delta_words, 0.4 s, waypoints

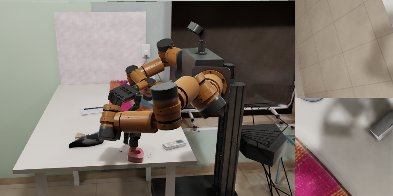R -155 752 1761, -5 100 -1, 98 5 19, 30, tips -96 -79 144, -91 -106 144, -67 -124 145, -38 -90 42, -19 -109 34. L -101 751 1340, 5 86 -51, -52 46 72, 151, tips -93 47 166, -182 206 116, -158 230 112, -37 91 43, -19 109 34. Camera 820, 0 34 94, 100 0 0

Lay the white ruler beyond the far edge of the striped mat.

R right 0 tipaway 0 close 1t500499499i499499500m500500500r500500500l500500500 L left 1 down 7 away 19 tipaway 0 close 1t500500500i500500500m500500500r500500500l500500500
